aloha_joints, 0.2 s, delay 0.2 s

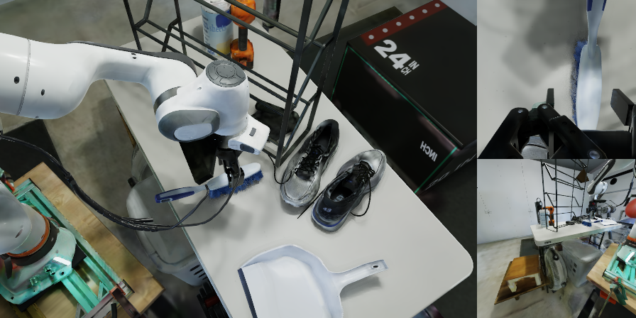R joints 1 -1 -33 -125 -3 124 -7, 440 -286 129, -4 -2 -100, 42 91 -3, 66. Camera 134 -605 947, 37 34 -86, 68 -74 0
[0.013, -0.010, -0.575, -2.188, -0.045, 2.167, -0.114, 0.75]

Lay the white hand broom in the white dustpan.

[0.017, -0.037, -0.570, -2.260, -0.024, 2.245, -0.120, 0.74]
